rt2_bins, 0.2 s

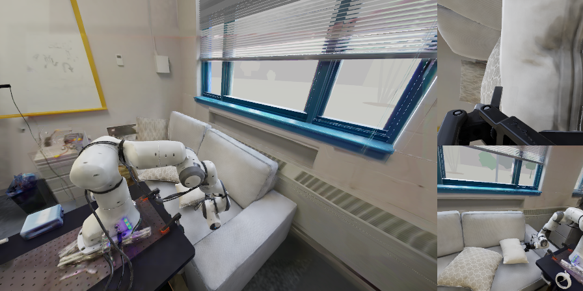R 559 94 93, 48 85 -19, -10 -16 -98, 87. Camera -13 -613 1000, 63 64 -44, 73 -69 4

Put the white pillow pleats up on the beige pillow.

0 128 128 128 128 128 128 0
